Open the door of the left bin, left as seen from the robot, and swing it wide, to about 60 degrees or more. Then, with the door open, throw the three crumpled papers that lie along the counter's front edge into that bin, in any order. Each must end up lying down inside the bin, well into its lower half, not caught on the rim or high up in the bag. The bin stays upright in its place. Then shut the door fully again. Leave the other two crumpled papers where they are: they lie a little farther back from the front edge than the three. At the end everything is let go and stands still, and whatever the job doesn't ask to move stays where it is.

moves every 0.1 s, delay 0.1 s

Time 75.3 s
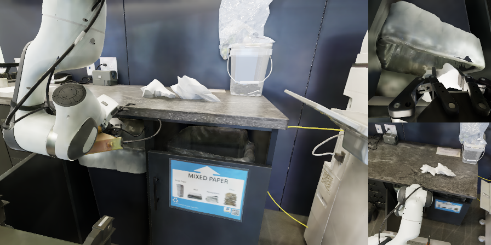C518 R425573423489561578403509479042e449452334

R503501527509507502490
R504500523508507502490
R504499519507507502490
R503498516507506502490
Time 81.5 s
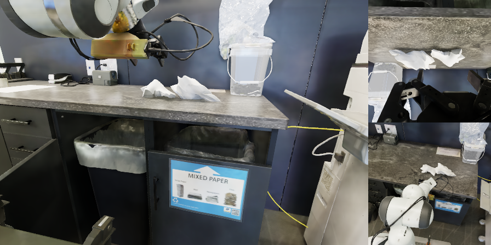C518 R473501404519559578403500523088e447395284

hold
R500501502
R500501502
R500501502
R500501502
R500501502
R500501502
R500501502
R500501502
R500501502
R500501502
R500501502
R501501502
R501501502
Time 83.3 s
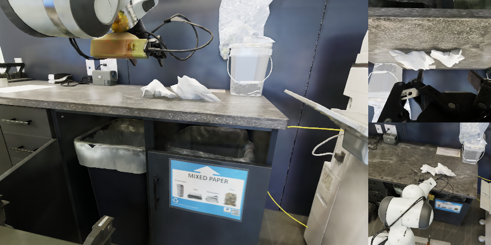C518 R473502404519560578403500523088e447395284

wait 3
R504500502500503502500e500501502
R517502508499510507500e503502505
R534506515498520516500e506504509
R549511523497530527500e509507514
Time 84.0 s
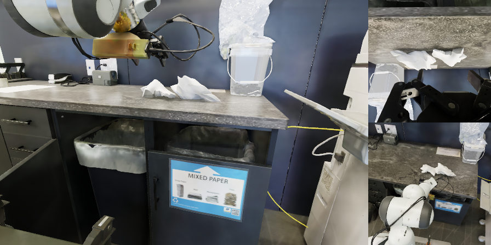C518 R479502406522562575406492534088e448396286

R556514529497538537500e513510519
R558516534498544546500e515513523
R550515538500547553500e517515525
R538512543502547557500e518517527
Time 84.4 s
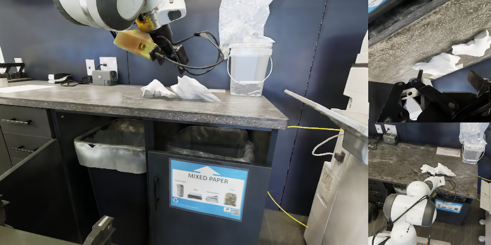C518 R496506412524572565435463566088e452398290

R523508547504544559500e518519527
R511502549506540557500e517519526
R500497548507533553500e515518524
R493493544506526545500e512515520
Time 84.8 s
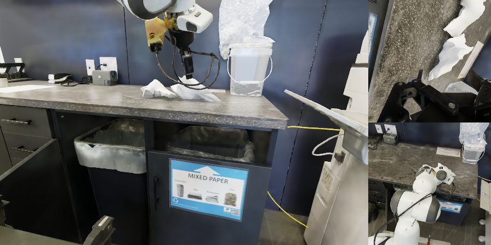C518 R504507423509578562496438578088e456402295

R490493534505517533500e508512515
R490495523503510520500e505508510
R489499514502505512500
R488501508501503508500
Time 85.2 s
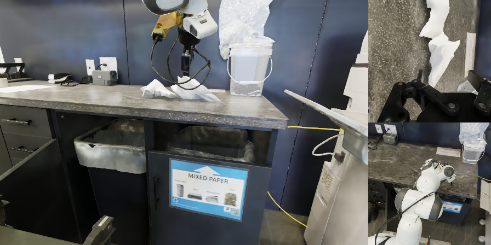C518 R505505430500576565520436574088e459405298

R488501505501501507500
R487500504501501506500
R487499504501500506500
R489499503500500504500
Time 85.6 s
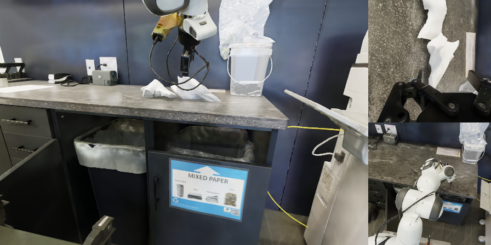C518 R503505431498576565524437574088e459405299

R493499502
R497500500
hold
hold
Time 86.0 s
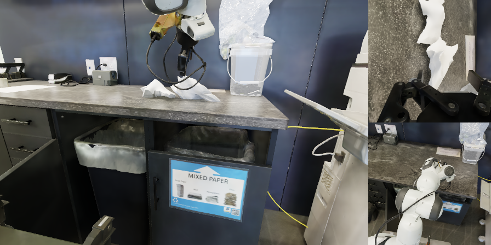C518 R502505432497576565525437574088e459406300

hold
R500512509
R500523519
R501525521
R502531527
R505531529
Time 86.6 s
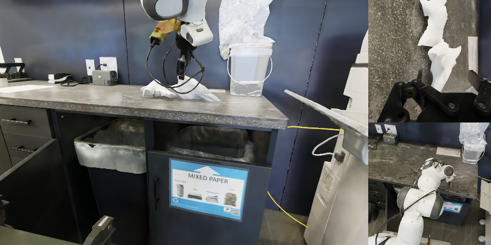C518 R500511435494576565526439575088e461409303

R506529529
R507521523501501497500
R507517520501501496500
R507514518501501496500
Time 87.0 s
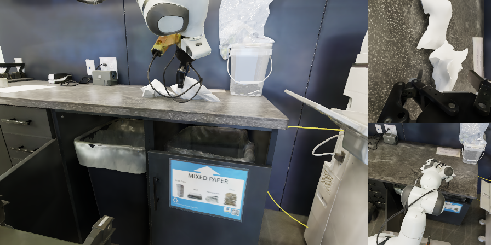C518 R500518441493576564527439575088e463415309

R507512516501501496500
R507509512501501495500
R507506508501501495500
R507503506501501495460
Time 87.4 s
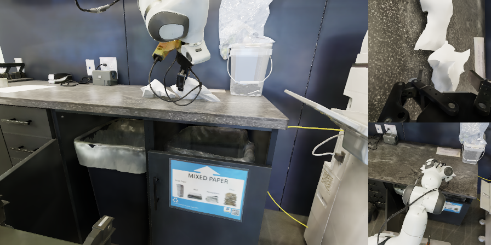C518 R500521444493576565527439574086e464418312

R507501504501501495460
R506501503500501495460
R505501503500501496460
R504502502500500496460
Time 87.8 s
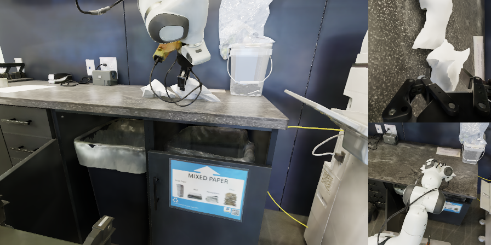C518 R501521445495575565526438574055e464419312

R503502501500500498460
R503501500500500499460
R502501500500500500465
R501502498499500500469
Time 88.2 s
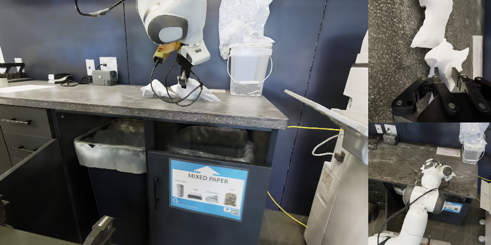C518 R501521446496575566525437574031e464419313

R501502498499500500469
R501502498500500500469
R501502499
R501501499
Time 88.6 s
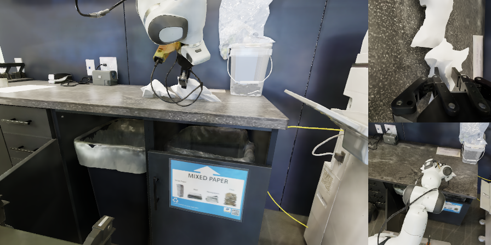C518 R502521446497575566525437574031e464419313

R501501499
R501501499
R503492498
R504483498
R504484498
R501485498
R496487498
R493487498
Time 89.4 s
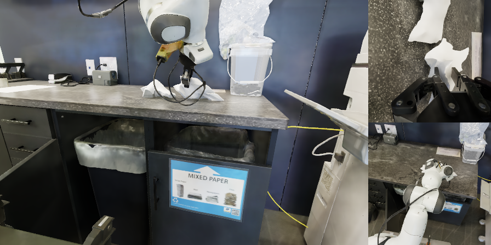C518 R505520445498575566525437573031e464419313

R493487498
R493489498
R494493497
R496497496
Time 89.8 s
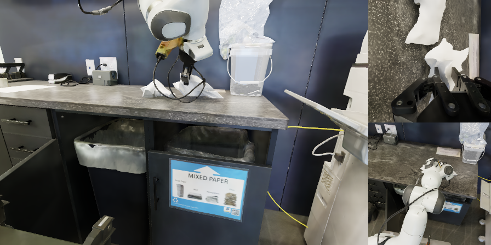C518 R503517446497575566525436573031e464418312

R497502495
R499504495
R499503497
R500501498
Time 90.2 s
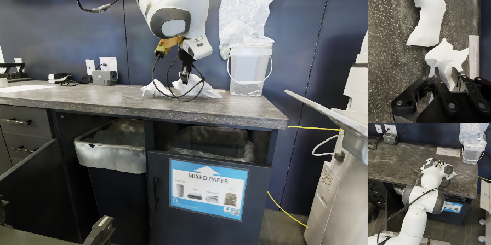C518 R503517445496575566525437574031e463417311

hold
hold
hold
hold
